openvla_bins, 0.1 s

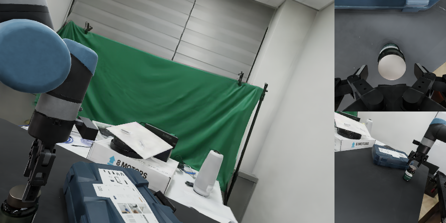R -283 151 400, -37 93 2, 55 24 -80, 85. Camera 385, 36 -93 -3

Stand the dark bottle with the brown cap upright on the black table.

130 124 128 128 128 128 255
